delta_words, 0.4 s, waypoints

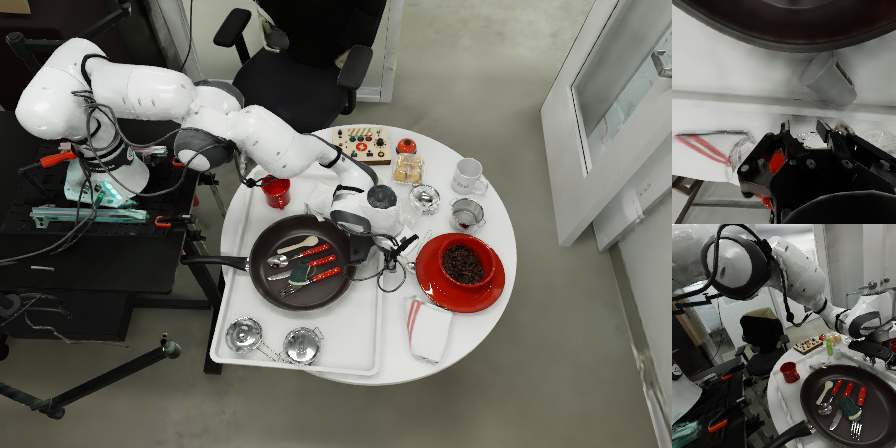R 165 1259 635, 17 99 -1, 1 1 100, 52. Camera 1284, 0 85 52, 100 0 0

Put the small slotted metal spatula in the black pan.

R left 8 down 10 near 1 cw 1 tipleft 4 close 1
